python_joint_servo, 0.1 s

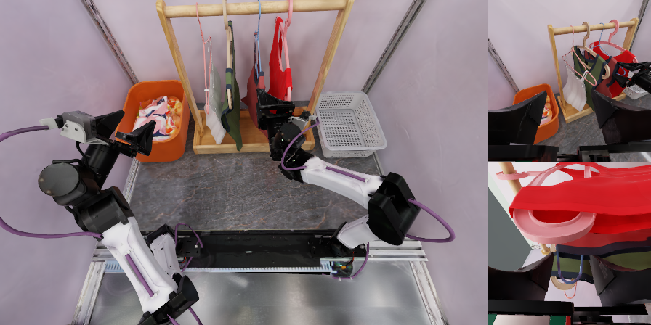R joints 45 88 60 42 42 79, 392 -24 376, 98 6 17, 17 0 -98, 67. L joints 37 37 60 3 54 -18, 227 293 478, 91 -33 24, -33 -94 -6, 85. Camera -111 14 855, 49 3 -87, 1 -100 -3
right.servo_j([0.781, 1.538, 1.043, 0.739, 0.731, 1.378])
right.gripper.move(0.067)
left.servo_j([0.645, 0.642, 1.041, 0.055, 0.948, -0.310])
left.gripper.move(0.085)

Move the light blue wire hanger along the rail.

right.servo_j([0.781, 1.538, 1.043, 0.740, 0.731, 1.378])
right.gripper.move(0.065)
